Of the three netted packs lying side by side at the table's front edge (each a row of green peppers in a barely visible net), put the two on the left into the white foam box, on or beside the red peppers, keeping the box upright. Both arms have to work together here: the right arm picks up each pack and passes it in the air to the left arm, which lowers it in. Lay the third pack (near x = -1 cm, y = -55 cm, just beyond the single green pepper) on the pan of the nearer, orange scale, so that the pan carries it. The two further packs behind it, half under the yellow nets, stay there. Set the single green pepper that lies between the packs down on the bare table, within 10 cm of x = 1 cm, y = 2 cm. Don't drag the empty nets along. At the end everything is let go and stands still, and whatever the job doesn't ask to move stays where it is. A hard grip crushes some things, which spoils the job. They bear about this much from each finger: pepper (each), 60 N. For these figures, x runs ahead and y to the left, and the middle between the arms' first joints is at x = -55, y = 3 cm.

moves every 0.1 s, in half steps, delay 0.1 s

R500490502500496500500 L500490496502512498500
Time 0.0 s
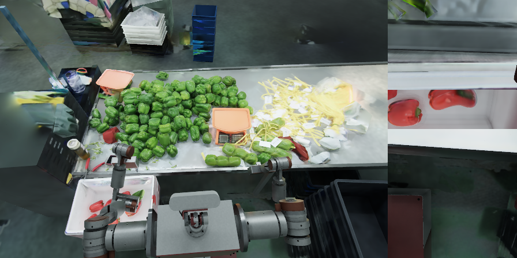C555 R599835391498596526600500509084e622821320 L386832393499600498600501505084e383809334

R494482504502488502500 L497480492502524498500
R494478506502486502500 L495476490502528500500
R494480504502488502500 L495478490502528500500
R494480504502488502500 L495478490504528500500
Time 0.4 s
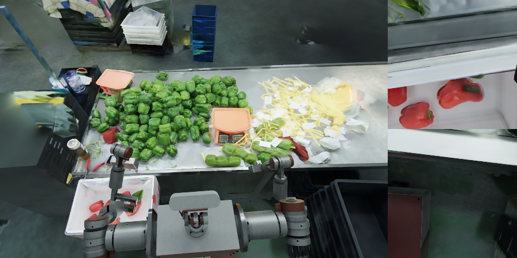C555 R599831392496596528599500515084e623820323 L386829392501600500599499488084e380809334

R494480504502488502500 L495478492504528498500
R494478506502488502500e521486522 L495478492502528498500
R494478506502486500500e524484522 L495476490502526500500e460486501
R496478504502486500500 L495476490502528500500e456484501
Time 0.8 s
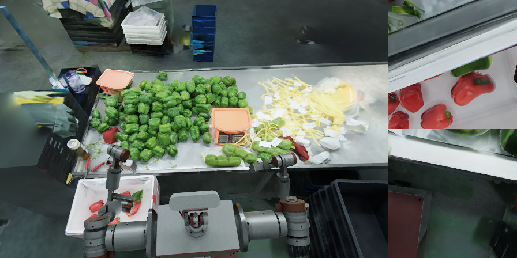C555 R599826393492595529597501523084e626817327 L386824390503600503594499466084e376807334

R496480504500488502500 L493478489502528498500
R494480504500488502500 L495478492504526498500
R494478506502488502500 L495478490504528500500
R494480506502488502500e521484518 L495478490502528500500e454478501
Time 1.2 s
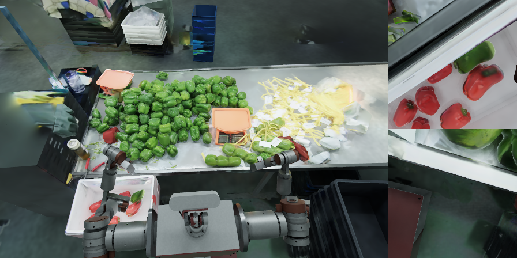C555 R598820395489595530595501531084e628815331 L387818388505600506584499446084e369805334

R494480504502486502500e525482518 L495476492502526498500e448474500
R496490502500492500500 L494488494500514500500
L494498498
R496504498 L494502498
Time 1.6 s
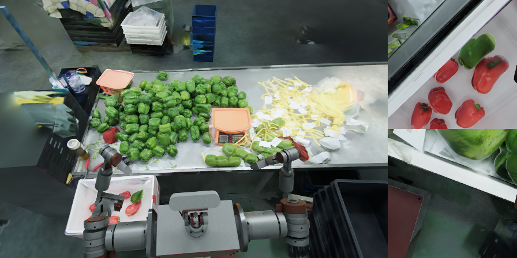C555 R598816396486594530593502537084e631812335 L386814387507600507576500434084e362802334

R496504498 L496502498
R496504498 L496502498
R498504498 L496502500
hold
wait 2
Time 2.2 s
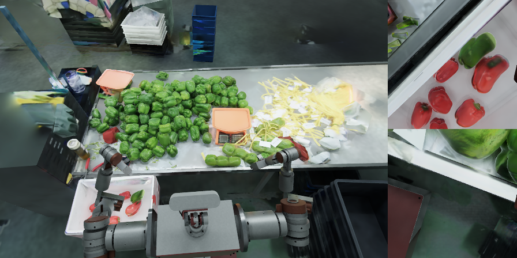C555 R597817395486594530593502538084e632812335 L386815387506600507576500434084e362801335

hold
R495500510502492500500e506496504
R479498535504472500500e521484518
R461496561506450500500e538466535
R456496577508438503500e551452544
R462498585510438507500e561442544
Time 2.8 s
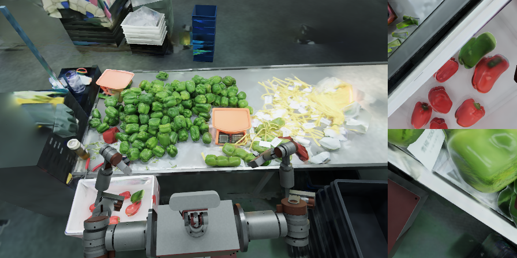C555 R591817404478594527579501562084e637807339 L386815387506600507576500434084e362801335

R474496582509446511500e562440537
R488494577509458513500e558440532
R502496562507474511500e545454519
R505496538506486506500e527472510
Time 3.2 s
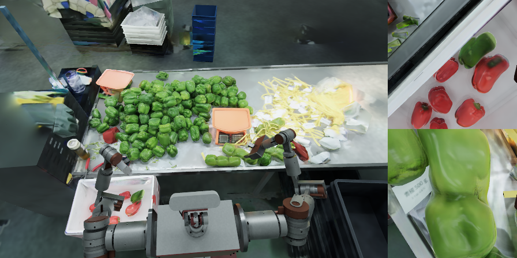C555 R586816421461590522550500587084e648796347 L386815387506600507576500434084e362801335

R505496516e512488503
R502498504
hold
hold
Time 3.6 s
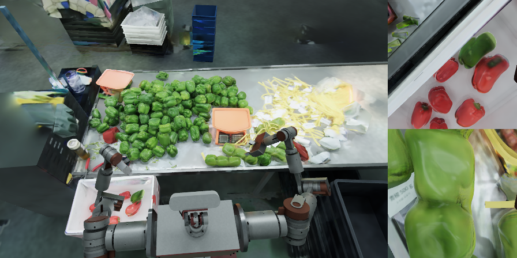C555 R587816425459588522547500588084e651793348 L386815387506600507576500434084e363801336

hold
L525496512502508496500e507496511
L597486545505532486500e527484540
L685470572510560477500e553464574
L753450572512578469500e575444596
L793430549512586467500e591424607
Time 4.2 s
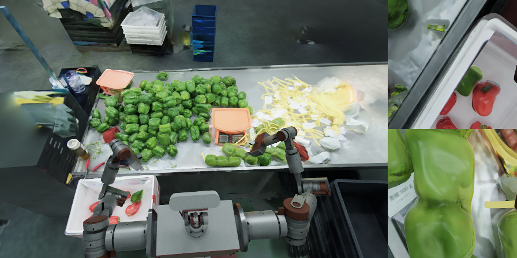C555 R587816425459588522547500588084e651792348 L414810397521598507551495414084e370795345

L788422513512582469500e593412599
L758424482512574475500e590408585
L693440470509554485500e574420561
L610464476505530492500e546450533
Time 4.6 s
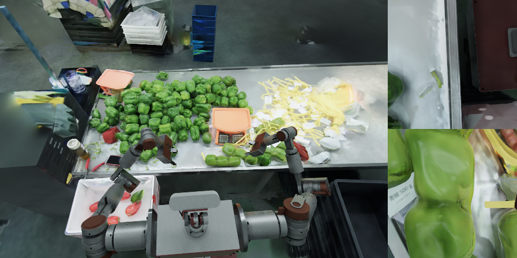C555 R587816425459588522547500588084e651792348 L471796399542591496494498400084e388780364

L543484489502512496500e517480513
L508496497
hold
hold
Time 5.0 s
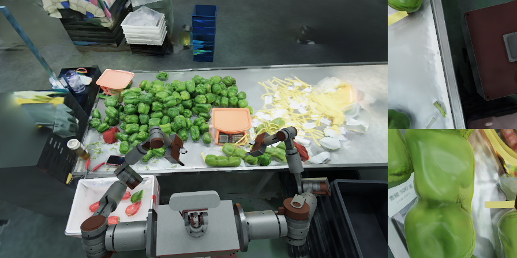C555 R587816425459588522547500588084e651793348 L481792396544590493484500401084e393774368

hold
R498508496
R497518492
R499524490500502500500
R499524490
R499524492
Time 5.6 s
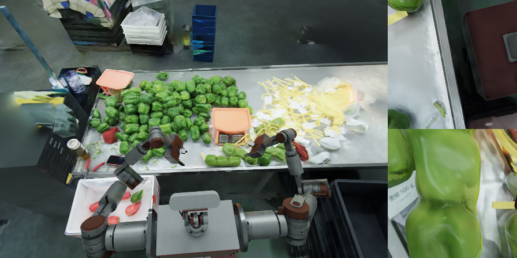C555 R586819423458588522547500588084e651794346 L481792396544590493484500401084e393774368

R500524494
R500524496
R500524498
R500524500
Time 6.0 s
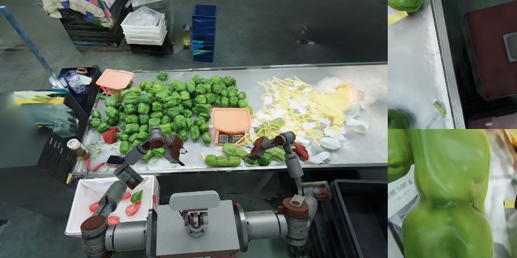C555 R586824422458588523547500588084e652796343 L481792396544590493484500401084e393774368

R500524500
R500526500
R500524500
R500524498
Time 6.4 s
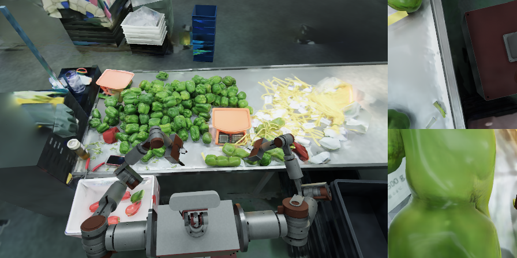C555 R586829422459588523547499588084e652798341 L481792396544590493484500401084e393774368

R500526498
R500526500
R500524500
R500518500
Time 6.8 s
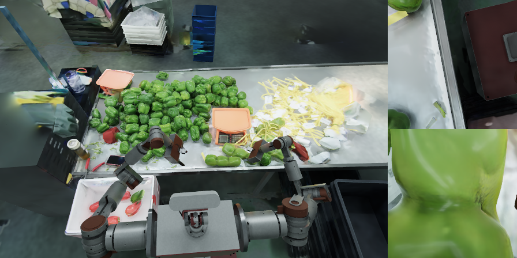C555 R586834422459588523547499588084e652799339 L481792396544590493484500401084e393774368

R500514498
R500506500500502500460
R500502500500502500460
R500500500500500500460
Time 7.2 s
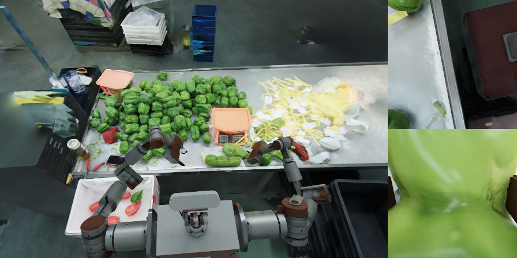C555 R586836422459588523548499588070e651800338 L481792396544590493484500401084e393774368

R500502500500500500460
R500502500500500500460
R500500500500500500460
R500500500500500500460
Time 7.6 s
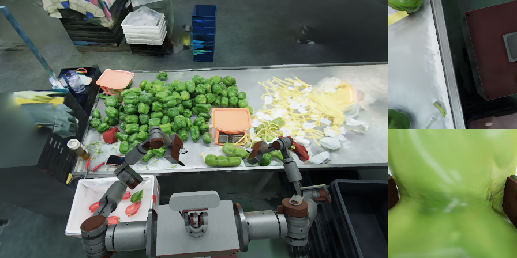C555 R586836422459588523548499588066e651800338 L481792396544590493484500401084e393774368

R500488500
R500478500
R500474498500500502490
R500472500502500504490
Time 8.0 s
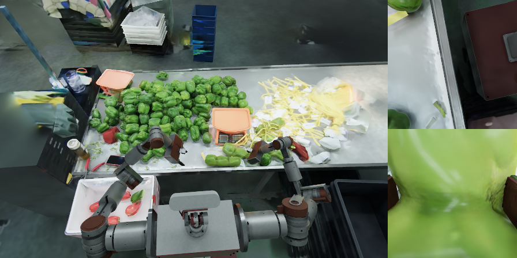C555 R587835422459588522548500588066e652799338 L481792396544590493484500401084e393774368

R500472502504500506490
R500470502504502506490
R500470500504502506490
R500472500505500508490
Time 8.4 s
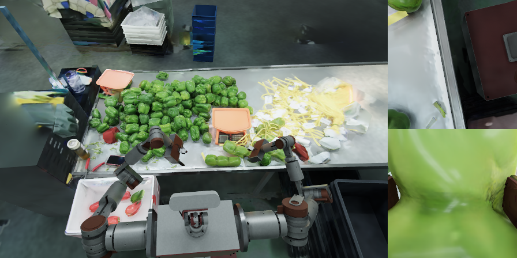C555 R587829422456586525548500588066e653798338 L481792396544590493484500401084e393774368

R500472502503500508490
R500472500504500506490
R498472500
R500470500502500504490
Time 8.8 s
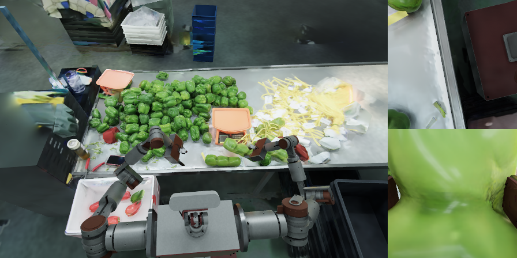C555 R587823422452583527549500587066e654798337 L481792396544590493484500401084e393774368

R500470502
R500472502
R498470500
R498470500
